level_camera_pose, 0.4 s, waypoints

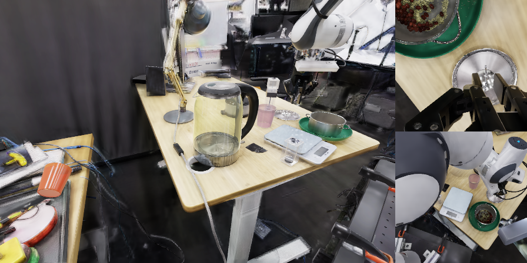R 420 298 785, 0 100 1, -99 0 12, 24. Camera 388, -1 49 87, 100 1 0
R605575446500600501401500512024

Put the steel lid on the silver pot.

R603577456500600500401500513024
